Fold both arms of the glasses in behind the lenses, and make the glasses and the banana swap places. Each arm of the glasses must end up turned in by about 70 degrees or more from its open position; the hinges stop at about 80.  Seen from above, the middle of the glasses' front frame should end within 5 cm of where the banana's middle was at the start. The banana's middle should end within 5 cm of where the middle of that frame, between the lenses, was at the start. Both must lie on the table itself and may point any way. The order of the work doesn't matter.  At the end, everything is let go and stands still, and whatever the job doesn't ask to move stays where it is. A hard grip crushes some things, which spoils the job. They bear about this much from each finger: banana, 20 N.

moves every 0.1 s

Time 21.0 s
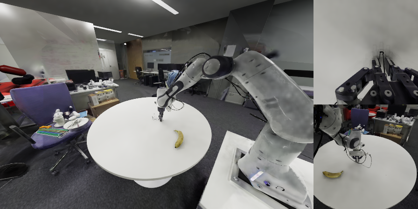C526 R510645445501600500477500403017e581513378

R506499497500486500489
R506498497500490500490
R506498497500493500491
R506494497500495500491
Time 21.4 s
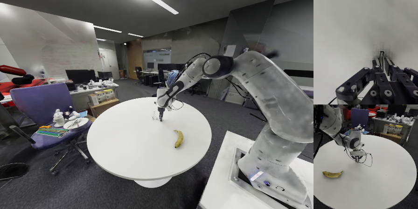C526 R510645446501600500484500401016e581513379

R506490497500495500490
R506482497500496500490
R506474497500496500490
R507475496500496500490
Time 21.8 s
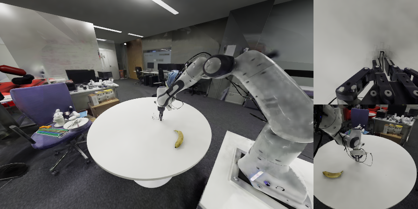C526 R510643446500600500485500401016e582512379

R507480496500496500490
R508487494500497500490
R509492494500497499490
R509494493500497499490
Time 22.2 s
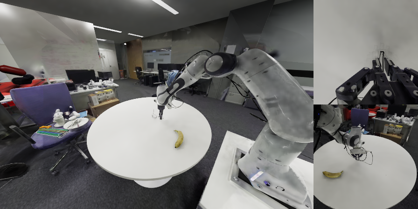C526 R510640446500600500485500401016e582510378

R508494494500497499490
R507494495
R505494497
R503496499
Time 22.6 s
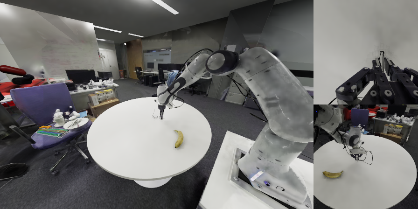C526 R512638445501600500487500401016e583508377

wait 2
R498502501
R498503501
R498502502
R498502502
R498502502
R498502502
R498502502
R498502502
R498502502
R498502502
R498502502
R498502502
